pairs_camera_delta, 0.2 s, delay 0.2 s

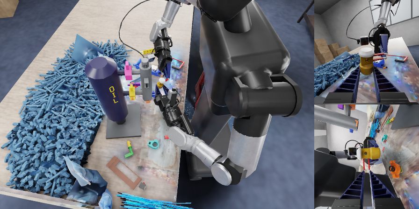R 58 -143 940, 8 90 -43, -28 44 86, 17. L 14 -101 934, -32 -86 40, 91 -16 39, 34. Camera 887, 0 -53 -85

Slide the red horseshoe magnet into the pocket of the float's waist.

R: position x=-7 y=+3 z=-4 rotation rx=+0.1 ry=+0.0 rz=+0.1 grip=-17 | L: position x=+0 y=+0 z=-1 rotation rx=+0.0 ry=-0.1 rz=+0.1 grip=-34
